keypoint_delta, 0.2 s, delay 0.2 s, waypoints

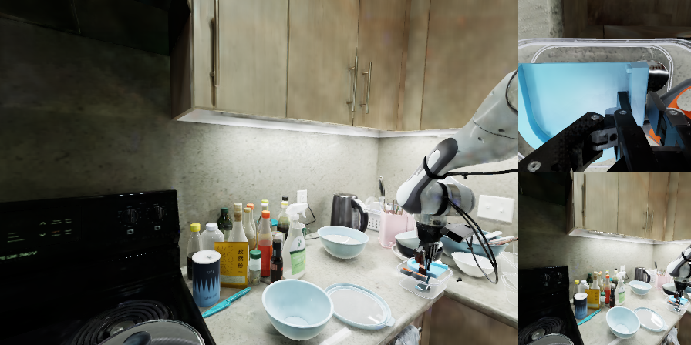R 578 396 712, 0 100 1, -84 1 -54, 21. Camera 469, 0 9 100, 100 -2 0

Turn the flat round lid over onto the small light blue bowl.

R489440490508500504496500496
